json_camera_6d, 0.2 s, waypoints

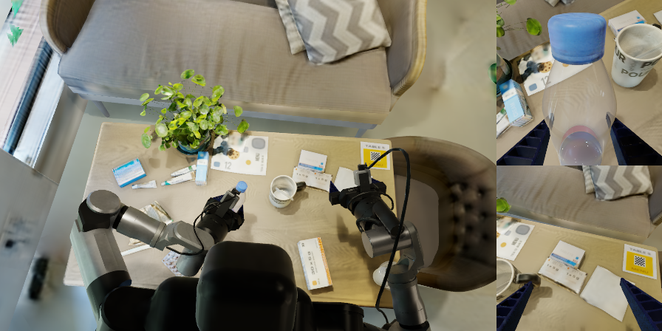R 312 44 1141, -16 -53 83, 98 -21 6, 103. L -49 118 1194, 34 -43 84, 84 54 -7, 63. Camera 1334, 1 -35 -94
{"right": {"position": [0.312, 0.044, 1.141], "rotation": [-0.138, -0.821, -0.554, 0.977, -0.206, 0.062], "gripper": 0.103}, "left": {"position": [-0.049, 0.118, 1.194], "rotation": [0.426, -0.721, -0.546, 0.837, 0.543, -0.065], "gripper": 0.063}}

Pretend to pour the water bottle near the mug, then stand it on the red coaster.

{"right": {"position": [0.312, 0.044, 1.141], "rotation": [-0.139, -0.821, -0.554, 0.976, -0.207, 0.062], "gripper": 0.103}, "left": {"position": [-0.066, 0.127, 1.195], "rotation": [0.337, -0.686, -0.645, 0.857, 0.507, -0.092], "gripper": 0.023}}
